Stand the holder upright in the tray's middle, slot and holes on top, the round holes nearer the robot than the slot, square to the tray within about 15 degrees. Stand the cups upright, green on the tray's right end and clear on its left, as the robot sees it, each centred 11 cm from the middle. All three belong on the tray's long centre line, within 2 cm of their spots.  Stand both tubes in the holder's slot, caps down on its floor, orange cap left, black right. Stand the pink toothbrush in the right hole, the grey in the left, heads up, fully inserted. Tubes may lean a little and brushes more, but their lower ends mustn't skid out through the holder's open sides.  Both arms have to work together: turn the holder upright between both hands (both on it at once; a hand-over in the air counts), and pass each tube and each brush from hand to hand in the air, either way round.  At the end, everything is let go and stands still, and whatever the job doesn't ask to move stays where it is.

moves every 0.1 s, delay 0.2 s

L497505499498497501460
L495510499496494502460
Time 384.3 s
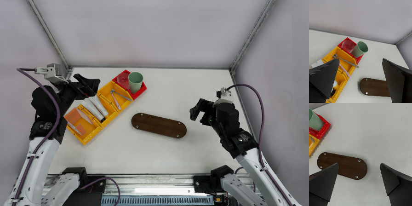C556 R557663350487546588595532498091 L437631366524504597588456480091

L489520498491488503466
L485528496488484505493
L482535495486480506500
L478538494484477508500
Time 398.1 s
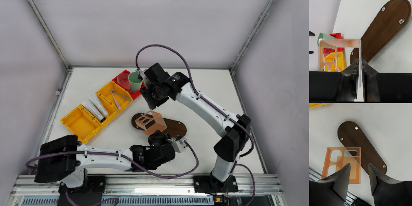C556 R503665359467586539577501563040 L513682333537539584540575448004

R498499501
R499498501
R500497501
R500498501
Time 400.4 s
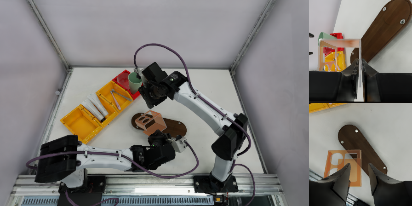C556 R500665361468586540578500563040 L513682333536539585540575448004

R508530489489498490500
R510522487491498492500
R509518487493498494500
R509520487493497494500
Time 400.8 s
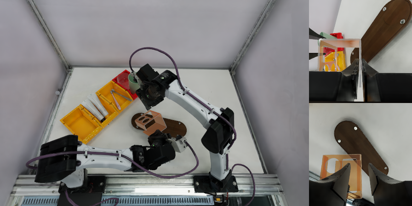C556 R500672361475591533578499563040 L513682333536539585540575448004

R510522486493497494500
R511523485493497494500
R511522485494498495500
R509518486496498497500
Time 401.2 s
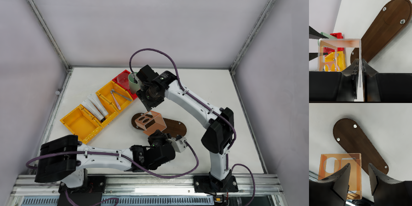C556 R501675360477592530578499563040 L513682333536539585540575448004

R507513488497498498500
R505505490
R503498493
R503497493
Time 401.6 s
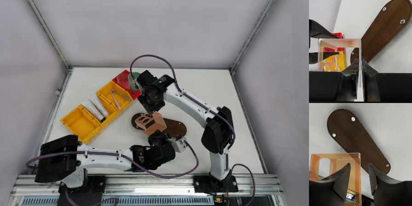C556 R503681358481594527578498563040 L513682333536539585540575448004

R503498492
R504498491
R503498492
R502498494
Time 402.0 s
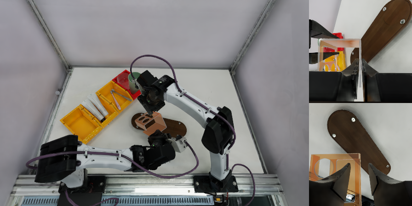C556 R503680358480594527578498563040 L513682333536539585540575448004

R500500497
R500502498
R500503498
R501503499
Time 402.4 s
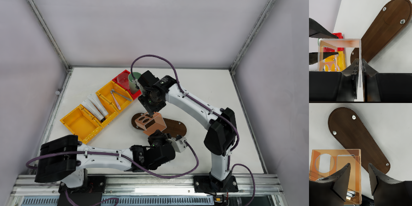C556 R504679357479594528577498564040 L513682333536539585540575448004

R501503499
R501502499
R501502500
R501502500
R501502500
R501502500
R501502500
R500502500
R501502500
hold
R501502500
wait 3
R500502500500500500460
R500502500500500500460
R500502500500500500475
R500501500500500500489
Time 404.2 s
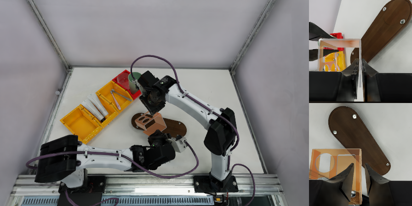C556 R504679356479594527576499564011 L513682333536539585540575448004

R500501500500500500489
R500501501500500500489
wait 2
L500500500500500500530
L500500500500500500530
L500500500500500500525
R499498502
